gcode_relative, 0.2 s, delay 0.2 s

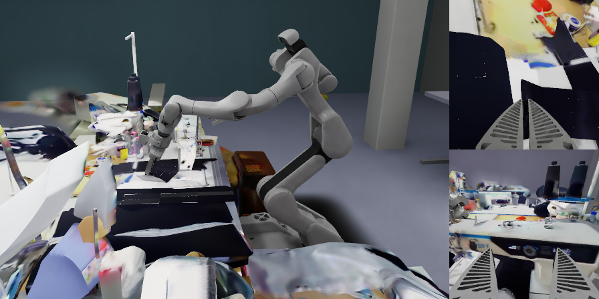R 345 -257 237, 93 0 -36, 0 -100 0, 119. L 700 45 85, 33 -33 -88, -35 -91 21, 8. Base. Camera 659 1861 847, -17 -92 -34, -98 18 0

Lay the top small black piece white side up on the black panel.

T2 G91 G1 X10.2 Y5.6 Z37.3 A2.7 B-0.8 C-1.6 S0.0
